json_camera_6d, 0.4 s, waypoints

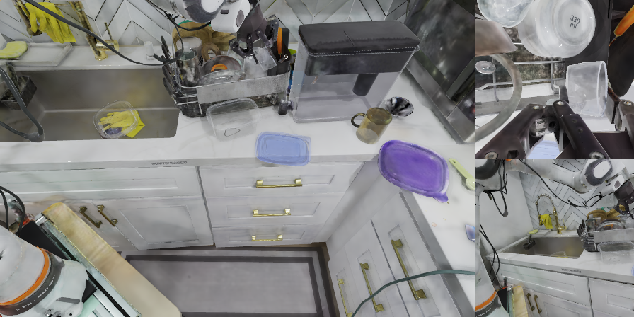R 69 -296 714, 36 34 87, 89 -42 -21, 38. Camera 569, 0 -61 -79
{"arm": {"position": [0.069, -0.296, 0.714], "rotation": [-0.290, -0.845, 0.450, 0.885, -0.415, -0.209], "gripper": 0.038}}

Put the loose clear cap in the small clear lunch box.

{"arm": {"position": [0.069, -0.247, 0.669], "rotation": [-0.288, -0.830, 0.478, 0.880, -0.426, -0.210], "gripper": 0.037}}
